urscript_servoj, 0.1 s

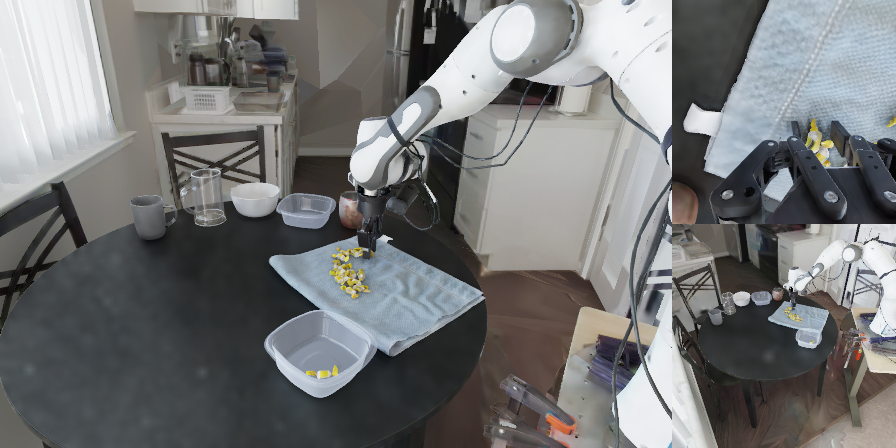R joints -34 52 10 -89 -12 141 -29, 625 -299 25, 0 -1 -100, -19 98 -1, 38. Camera 152 589 550, 50 -76 -41, -83 -55 2
servoj([-0.5911, 0.9157, 0.1716, -1.5520, -0.2020, 2.4575, -0.5047])
rq_move(145)

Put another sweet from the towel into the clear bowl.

servoj([-0.5913, 0.9118, 0.1720, -1.5566, -0.2023, 2.4520, -0.5030])
rq_move(144)
